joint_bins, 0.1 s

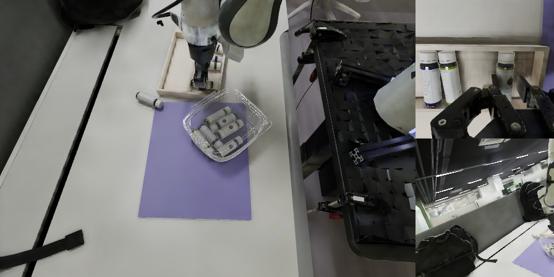R joints -27 34 12 -131 -19 163 5, 496 -108 25, -1 1 -100, 8 100 1, 33. Camera 452 351 566, 3 -45 -89, -100 -7 0

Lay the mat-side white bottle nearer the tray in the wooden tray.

128 128 128 128 128 128 128 93
